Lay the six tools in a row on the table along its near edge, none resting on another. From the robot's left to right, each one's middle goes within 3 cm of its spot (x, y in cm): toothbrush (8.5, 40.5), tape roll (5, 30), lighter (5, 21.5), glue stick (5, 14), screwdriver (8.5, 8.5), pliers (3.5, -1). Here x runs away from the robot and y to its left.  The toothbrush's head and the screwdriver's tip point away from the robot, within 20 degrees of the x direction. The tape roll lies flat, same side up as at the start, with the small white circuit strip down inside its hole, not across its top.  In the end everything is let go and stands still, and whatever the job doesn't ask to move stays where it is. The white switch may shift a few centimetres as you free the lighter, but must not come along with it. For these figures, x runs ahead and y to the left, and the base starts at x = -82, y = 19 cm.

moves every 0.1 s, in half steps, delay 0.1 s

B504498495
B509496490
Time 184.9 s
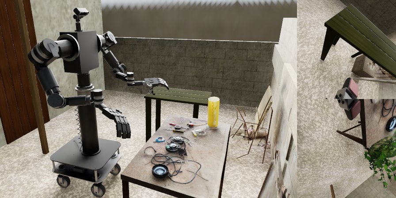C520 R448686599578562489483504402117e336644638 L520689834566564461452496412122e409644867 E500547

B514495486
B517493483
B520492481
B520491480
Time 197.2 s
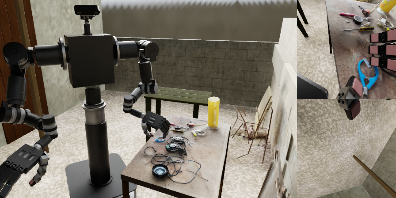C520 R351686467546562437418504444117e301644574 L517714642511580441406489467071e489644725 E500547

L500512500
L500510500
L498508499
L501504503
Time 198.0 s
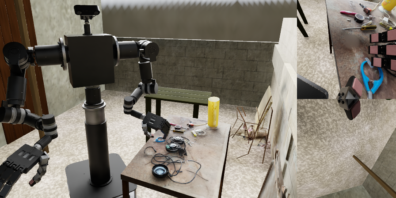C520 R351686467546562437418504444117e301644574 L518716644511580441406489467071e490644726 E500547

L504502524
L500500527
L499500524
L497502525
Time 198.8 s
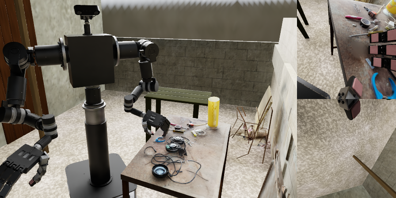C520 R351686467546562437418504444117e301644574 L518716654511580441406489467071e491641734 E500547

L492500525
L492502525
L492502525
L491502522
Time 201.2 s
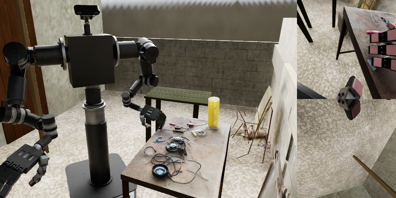C520 R351686467546562437417504444117e301644574 L513717686511580441406489467071e492630754 E500547

L511500523
L511500523e500486518
L513500524e502486519
L513500524
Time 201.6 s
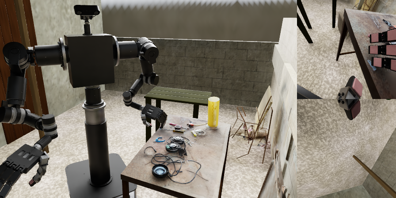C520 R351686467546562437417504444117e301644574 L515717692511580441406489467071e493628758 E500547

L512500521
L514500522
L512500521
L511500523
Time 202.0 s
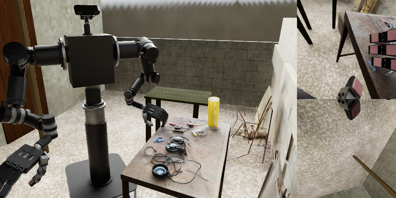C520 R351686467546562437417504444117e301644574 L518717696511580441406489467071e495626760 E500547

L512500526
L511500523
L509500522
L511500523
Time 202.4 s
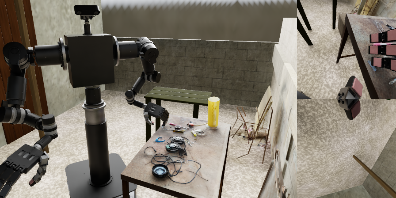C520 R351686467546562437417504444117e301644574 L520717701511580441406489467071e497623763 E500547

L512500521
L514500522
L514500525
L514500522
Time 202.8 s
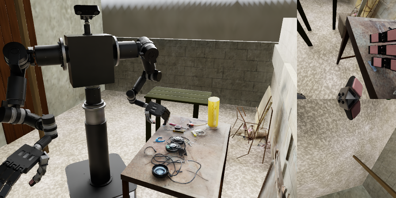C520 R351686467546562437417504444117e301644574 L523717706511580441406488467071e500621765 E500547

L514500520
L516500521
L514500520
L514500520
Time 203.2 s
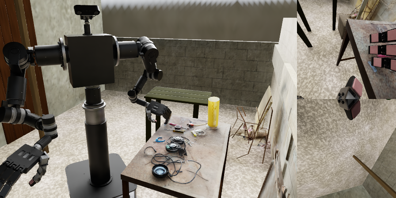C520 R351686467546562437417504444117e301644574 L526716710511580441406489467071e502619767 E500547

L516500521
L514500520
L514498520
L517498520
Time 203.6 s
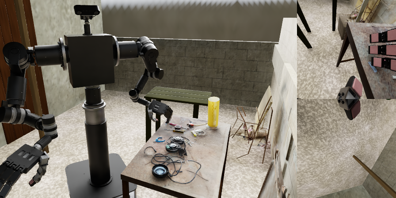C520 R351686467546562437417504444117e301644574 L529716714511580441406489467071e505617769 E500547

L518500518
L518500518
L520498519
L519498516
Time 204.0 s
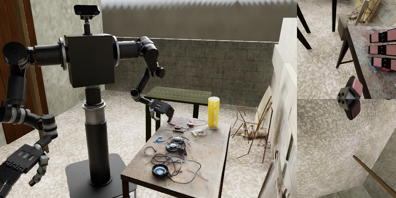C520 R351686467546562437417504444117e301644574 L533716718511580441406489467071e507615770 E500547

L520498514
L522498515
L520498514
L514498512
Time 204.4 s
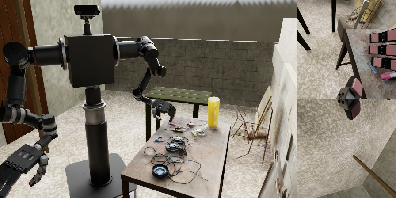C520 R351686467546562437417504444117e301644574 L537716721511580441406489467071e510612772 E500547

L510498507
L504492504
L500486500
L500476500500500500506
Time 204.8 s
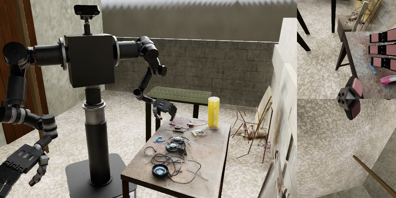C520 R351686467546562437417504444117e301644574 L539714723511580441406489467071e512610773 E500547

L500470500500500500506
L516458481494514495492
L533446460487526489491
L522470478493516492500
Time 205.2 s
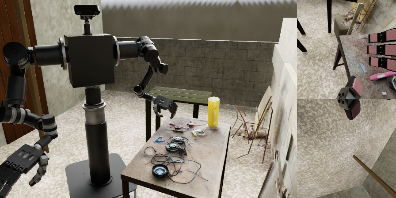C520 R351686467546562437418504444117e301643574 L541706719509577437404490474067e515606775 E500547

L505496498
hold
hold
hold
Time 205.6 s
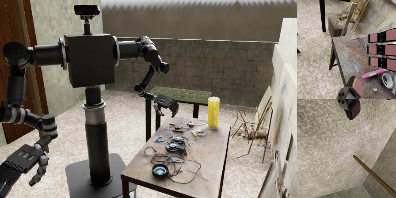C520 R351686467546562437417504444117e301644574 L543704718508576435403492479067e519606775 E500547

L523514467497508496500e512516486
L578540396490528488500e538546454
L621550350487538482500e559562431
L605532383493528483500e549548442
L547508450497510492500e521518475
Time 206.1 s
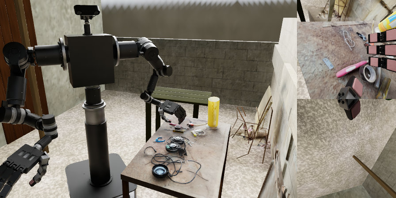C520 R351686467546562437418504444117e301644574 L560712696501571430400500499067e525613767 E500547

L509500491
hold
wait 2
L501506503
L500512504503500499500
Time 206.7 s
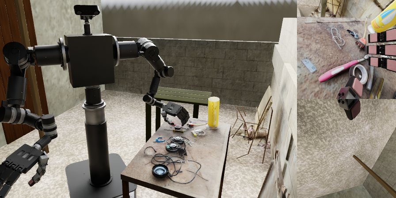C520 R350686467546562437417504444117e301644574 L564712692500570429400502502067e528616763 E500547

L501514503
L500514500e475510501
L500516500e472512502
L500516504
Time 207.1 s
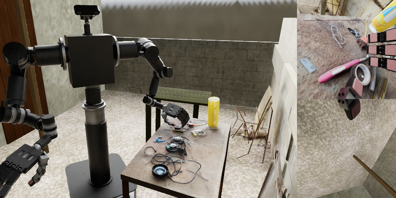C520 R351686467546562437417504444117e301644574 L564715692500571430400502502067e525617763 E500547

L499512502
L500510500
L500506500
L500504500
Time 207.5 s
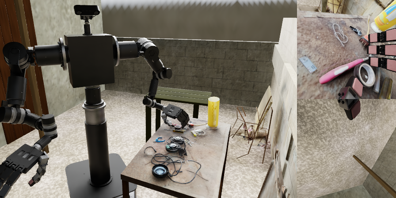C520 R351686467546562437417504444117e301644574 L564718692500571430400502501067e523619762 E500547

L500502500500500500495e485502504
L498498499500500500495e487500505
L498500504500500500496
L499502502500500500495
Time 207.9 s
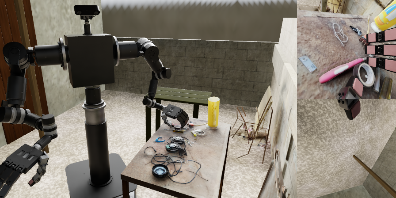C520 R351686467546562437417504444117e301644574 L564718692500571430400502502056e522619762 E500547

L500502500500500500495
L500502500500500500495
L500504500500500500495
L500504500500500500495
